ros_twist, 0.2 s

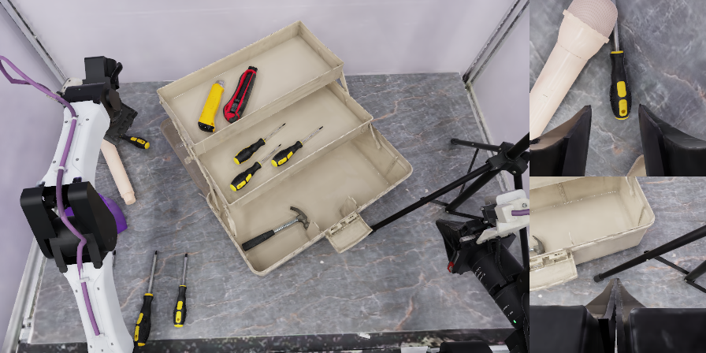R 229 -265 246, 92 22 -31, 23 -97 0, 0. L 553 385 87, 39 39 -84, 86 -48 18, 40. Camera 28 37 842, 45 0 -89, -3 -100 -1

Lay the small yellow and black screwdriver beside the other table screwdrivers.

right_twist: {linear: {x: 0.000, y: 0.000, z: 0.000}, angular: {x: 0.00, y: 0.00, z: 0.00}}
right_gripper: {position: 0.000}
left_twist: {linear: {x: 0.000, y: 0.001, z: 0.002}, angular: {x: 0.00, y: 0.00, z: 0.00}}
left_gripper: {position: 0.039}
